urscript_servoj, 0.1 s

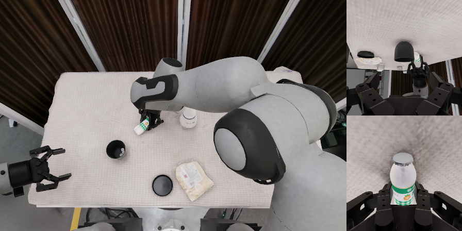R joints 10 36 21 -114 23 139 13, 456 110 23, -31 35 -88, -75 -66 1, 35. L joints 20 2 39 -156 -49 103 -63, 262 364 136, 37 -80 -47, 91 42 0, 85. Camera 110 -4 879, 41 0 -91, 0 -100 1
servoj([0.1760, 0.6339, 0.3736, -1.9904, 0.3973, 2.4292, 0.2296]) # right
rq_move(150) # right
servoj([0.3511, 0.0340, 0.6858, -2.7205, -0.8533, 1.8004, -1.1051]) # left
rq_move(0) # left

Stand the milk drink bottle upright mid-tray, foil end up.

servoj([0.1778, 0.6388, 0.3713, -1.9805, 0.3926, 2.4233, 0.2317]) # right
rq_move(255) # right
